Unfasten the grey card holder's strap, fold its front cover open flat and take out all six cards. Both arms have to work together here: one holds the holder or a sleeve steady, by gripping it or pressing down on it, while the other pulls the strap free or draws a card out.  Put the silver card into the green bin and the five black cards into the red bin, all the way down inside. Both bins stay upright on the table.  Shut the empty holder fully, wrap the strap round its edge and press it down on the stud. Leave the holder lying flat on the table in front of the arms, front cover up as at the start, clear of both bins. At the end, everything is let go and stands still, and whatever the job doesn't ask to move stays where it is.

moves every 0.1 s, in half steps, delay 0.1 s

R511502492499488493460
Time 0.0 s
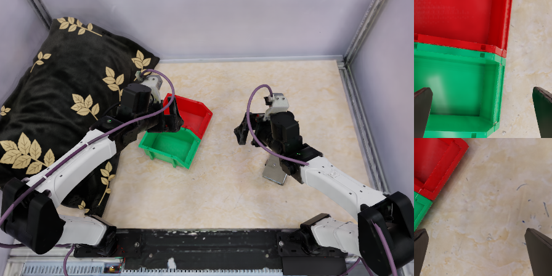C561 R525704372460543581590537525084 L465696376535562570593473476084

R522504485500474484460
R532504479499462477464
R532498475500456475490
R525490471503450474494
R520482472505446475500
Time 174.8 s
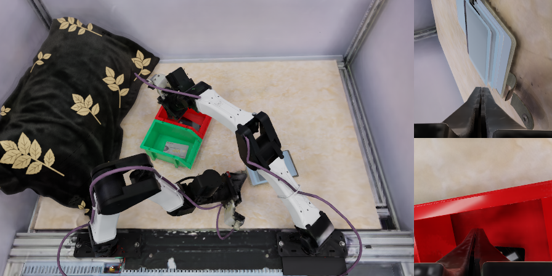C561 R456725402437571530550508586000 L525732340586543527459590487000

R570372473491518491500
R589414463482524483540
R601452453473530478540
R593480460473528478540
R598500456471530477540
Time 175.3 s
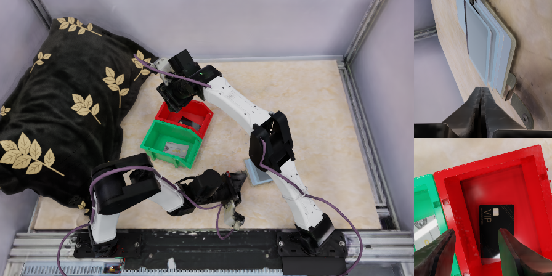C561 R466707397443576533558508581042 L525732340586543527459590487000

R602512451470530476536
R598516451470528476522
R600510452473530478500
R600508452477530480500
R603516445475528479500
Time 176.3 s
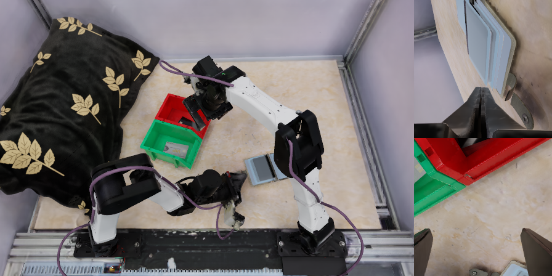C561 R496712380470592524580511560077 L525732340586543527459590487000

R603522443475528479500
R604522441475528479500
R605522439475528479500
R605522439473528478500
R606522437473528478500
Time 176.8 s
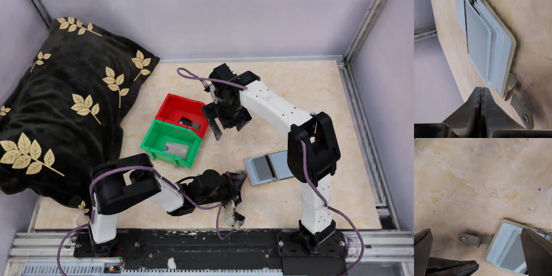C561 R512715372481597516588509547077 L525732340586543527459590487000

R605522435474528477500
R606524433472526476500
R601530433474526477500
R595536436475524479500
R588540439477522480500
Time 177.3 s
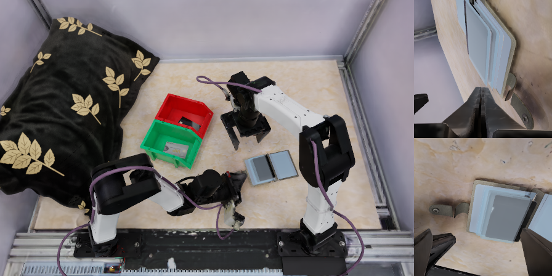C561 R528720363493599507594504535077 L525732340586543527459590487000

R565528453483516486500
R546528466488512489500
R532530475492508493500
R531534476494508494500
R530532478494508494500
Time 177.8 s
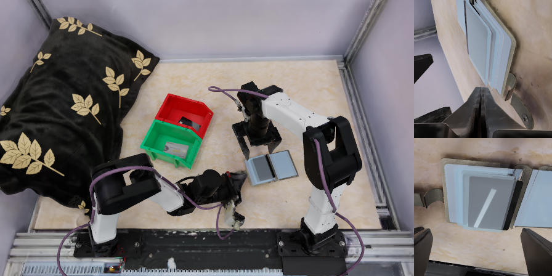C561 R535727358498600501595502530077 L525732340586543527459590487000

R528526483494508494500
R524520486496506495500
R525520484496506495500
R527520481494506494500
R527520481492504493500
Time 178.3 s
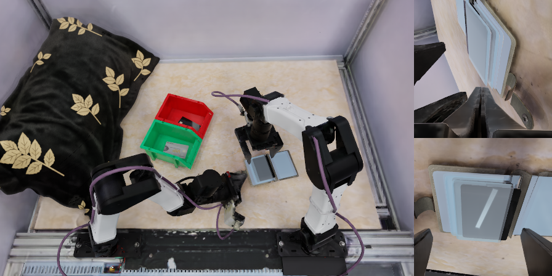C561 R536731357498600502596502529077 L525732340586543527459590487000

R525516484494504494500
R523512483494504494500
R521508482492504493500
R521504482492504493500
R520504484492504493500
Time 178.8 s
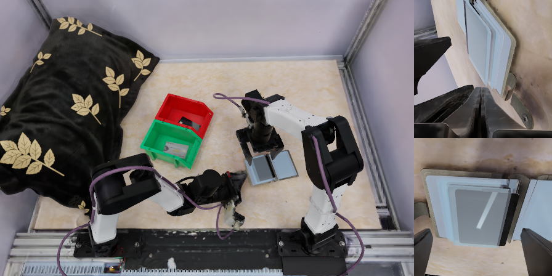C561 R537732357498600502596502528077 L525732340586543527459590487000

R520504484492504493500
R519504483492502493500
R514502483493502496500
R509500484493500496500
R506500490
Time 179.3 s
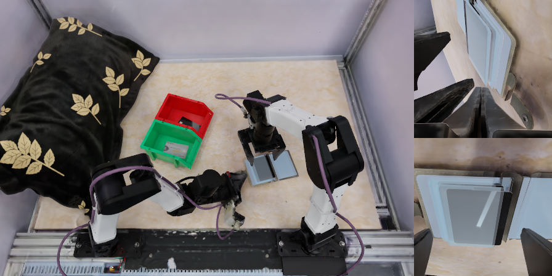C561 R539733356500600500596500527077 L525732340586543527459590487000

R503498495
hold
hold
hold
R498500503
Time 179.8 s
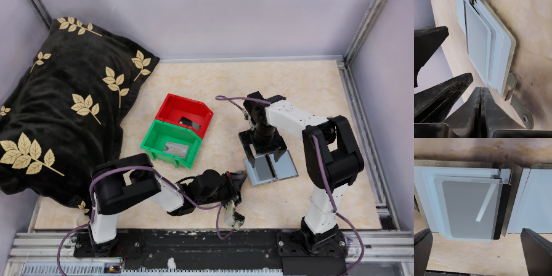C561 R540733355501600499596500527077 L525732340586543527459590487000

R498500503
R498500503
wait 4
R497508498502504501500
R496514495
R497520494500506500500
R496524491500508500500
R495524493500508500500
R496526495
R496526495
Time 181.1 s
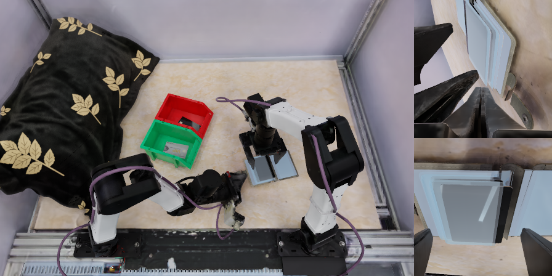C561 R540735354501600499597500525077 L525732340586543527459590487000

R496528495
R496526495
R496522495
R497520496
R497518494
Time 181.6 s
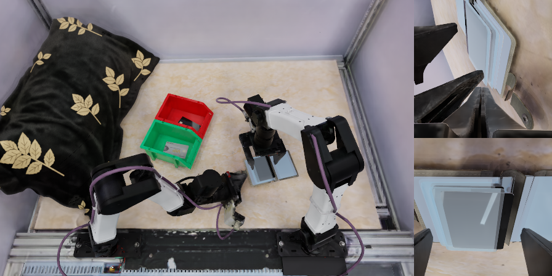C561 R539736355500600500597500524077 L525732340586543527459590487000

R498518492
R498518492
R499518493
R501512494
R499506497
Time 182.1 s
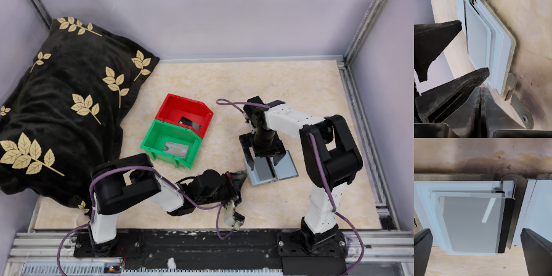C561 R540738354501600498597500523077 L525732340586543527459590487000

hold
hold
hold
hold
R500498500500498500495
R500498500500498500495
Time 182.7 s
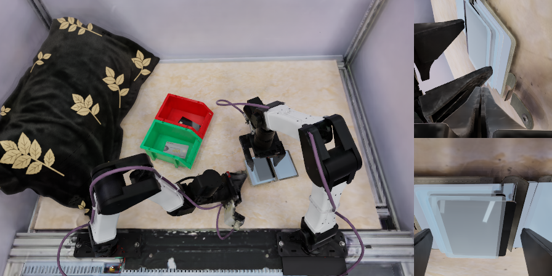C561 R540738354501600499597500522077 L525732340586543527459590487000

R500498500500498500490
R500498500500498500490
R500498500500498500490
R500498500500498500490
R500498500500498500490
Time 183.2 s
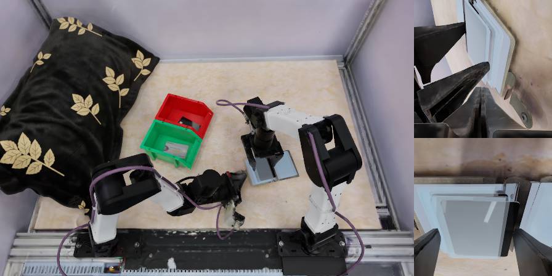C561 R539738354501600499597500522061 L525732340586543527459590487000

R500498500500498500490
R500498500500500500490
R500498500500500500495
R500498500500500500495
R500498500500500500495
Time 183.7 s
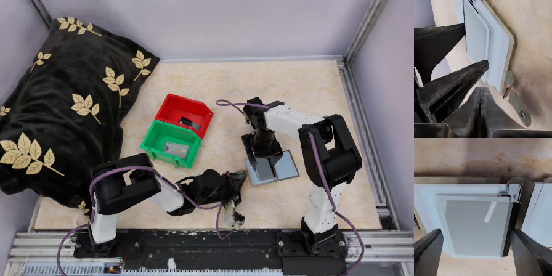C561 R539738354501600499597500522059 L525732340586543527459590487000

R500498500500500500505
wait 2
R500494500498500515500
R500488500494500531500
R500482500491498545500
R498478499489500553500
R499476497490498556500
R494476494489496558500
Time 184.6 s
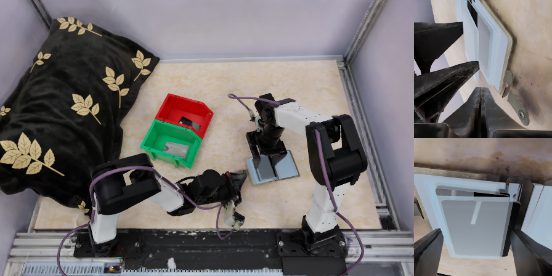C561 R541737355481598493596520520059 L525732340586543527459590487000

R490476492489496560500
R488476493488496562500
R486480492487496564500 L516492500
R484482491487496566500 L531484501
R484484491485496565500 L549480507
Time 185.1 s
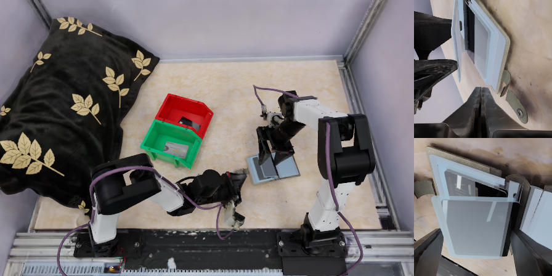C561 R542735355453587489585549518059 L525732340586544527458590487000

R485478494486496567500 L561476509
R487476495487496564500 L561486506
R489478496489496558500 L548504504
R490480497491498550500 L537516502499500506500
R492480498494498536500 L524516502
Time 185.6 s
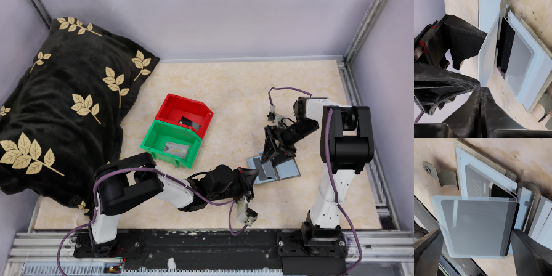C561 R542734355428567482565574515059 L535727342587541526461591488000

R495480497494500531500 L524512502
R495482497494500527500 L524508502
R496482500493502528500 L529506502
R495482502492504530500 L529506502
R496482503492504530500 L529506502
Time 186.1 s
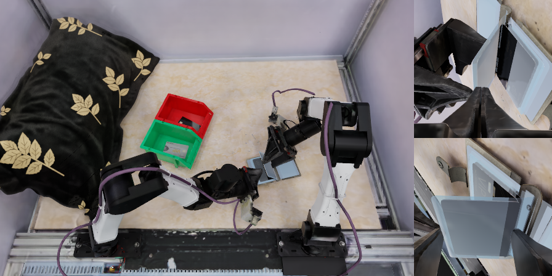C561 R542733354421558479556581514059 L538728343587542526460591488000

R496482503493504528500 L527508501
R495482502494504524500 L521508500
R495482502495504518500 L515508497
R495484502497504514500 L511506497
R494484503496506511500 L511506497
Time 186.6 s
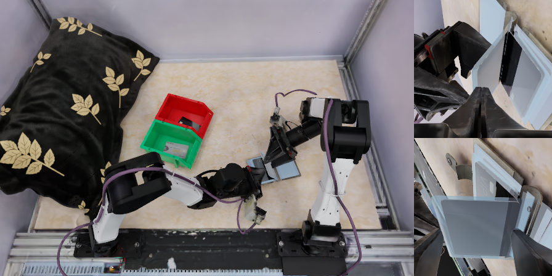C561 R542733354417552477550586513059 L540728343587542526459591488000

R493484505496506511500 L512506500
R494486506496506511500 L512504500
R494488506498506508500 L510504499
R497490505499506506500 L505502498
R497492505
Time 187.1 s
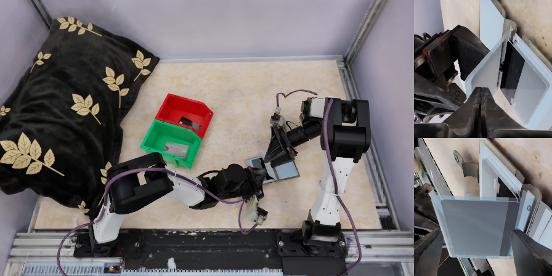C561 R542731354415547478546588511059 L542729343587543526459590488000

R498496503
hold
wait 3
L508502502
L516504504
R500500500501500498520 L514504503
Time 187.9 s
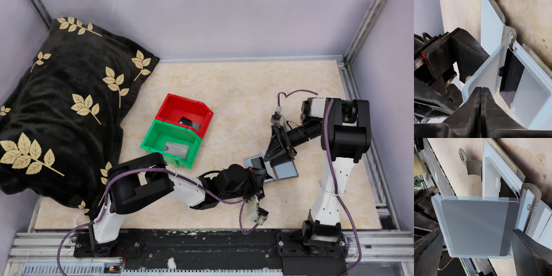C561 R542731355414546479545589510059 L542729343586543527458590488000

R500500500501500498520 L511498501
R500500500501498498516 L504492500
L503492499
L503492499
L503492499
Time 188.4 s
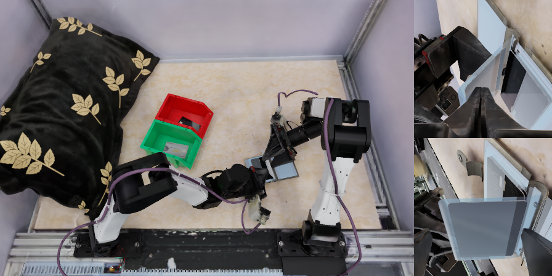C561 R542731355414546479545589509078 L543730344586544527458590488000

L503494499
R520486504 L503492499
R541472509 L503494499
R558458511 L520494504
R570454506 L539494508
R571464496516486495495 L553500511
R568474489536474493495 L553518511
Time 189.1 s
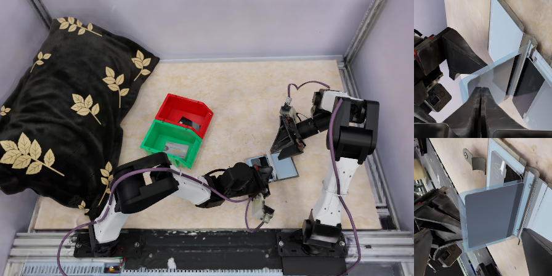C561 R550724360413548484546588514077 L549726345588539527462592489000

R565484486554464489490 L546536512496498507500
R568482489568460485490 L543542513495498509500
R565480495575456484490 L526536507495498509500
R561486497577454485490 L510528503498498508500
R547500494573450488490 L477522505495502518514
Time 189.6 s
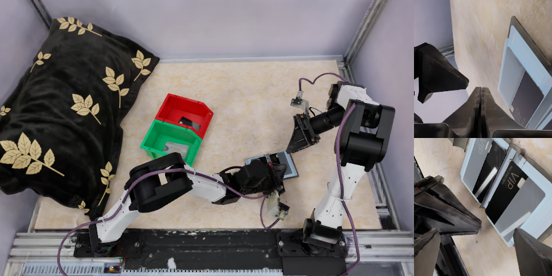C561 R561720360419558489545572553062 L558730347588540526461592489000

R533512491570448489490 L457518511493506526513
R521522487569444488490 L443514516491510534512
R515528485569442488490 L435498519491514534500
R513530489571442487490 L447482517494512524500
R511532492573442488490 L465482506497510514500
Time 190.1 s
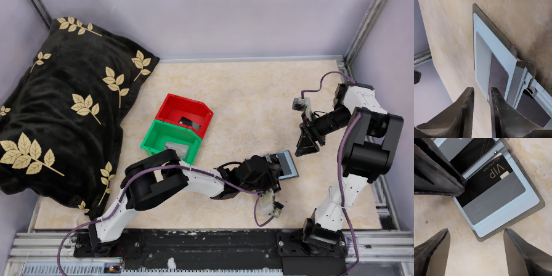C561 R564720359425565493527540587044 L551732350581554523448584485014

R510534494573442488490 L477496492497510510500
R508534498574440486490 L483504489498508508500
R509528500554454489490 L487500491499508506500
R508522502534470492490 L488496493500506504500
R507518504517482494490 L490492494499506502500
